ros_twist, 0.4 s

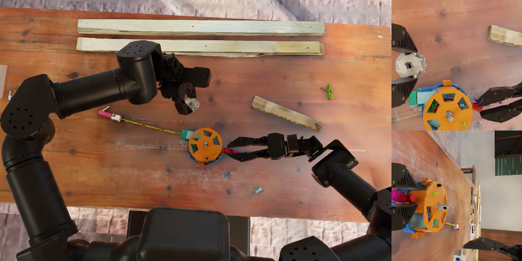R 326 -130 58, -12 96 -25, 99 12 0, 23. L 460 20 126, -5 -27 -96, -99 17 0, 42. Camera 141 -22 1122, 22 2 -97, 7 -100 0

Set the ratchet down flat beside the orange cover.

right_twist: {linear: {x: 0.067, y: 0.011, z: 0.100}, angular: {x: 0.23, y: 0.50, z: -0.21}}
right_gripper: {position: 0.040}
left_twist: {linear: {x: -0.006, y: -0.003, z: 0.020}, angular: {x: -0.79, y: 0.33, z: 0.26}}
left_gripper: {position: 0.000}
